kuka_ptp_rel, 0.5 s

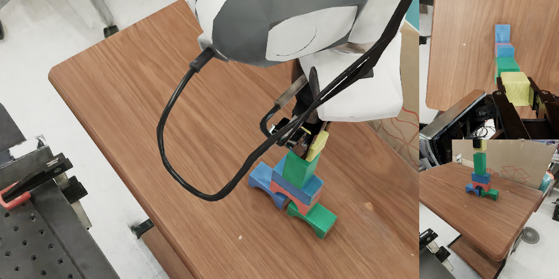R joints 6 17 -15 -118 5 135 65, 582 -79 177, 0 0 -100, 97 26 0, 29. Camera 303 -286 731, 29 42 -86, 82 -57 0

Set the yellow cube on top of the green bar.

PTP_REL {A1 0.08, A2 0.65, A3 0.09, A4 -0.34, A5 -0.39, A6 0.98, A7 0.30}
GRIP(55.9)
